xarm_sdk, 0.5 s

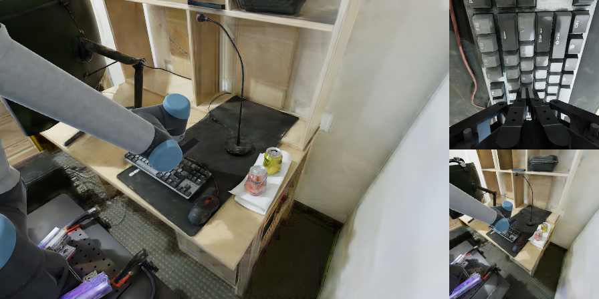R 487 46 55, 0 34 -94, -100 -1 -1, 1. Camera 105 -479 649, 62 43 -66, 58 -81 1
arm.set_servo_cartesian([486.6, 46.1, 55.2, -179.5, 19.9, -89.4])
arm.set_gripper_position(14)

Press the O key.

arm.set_servo_cartesian([483.5, 48.4, 65.7, -179.7, 19.9, -89.4])
arm.set_gripper_position(0)
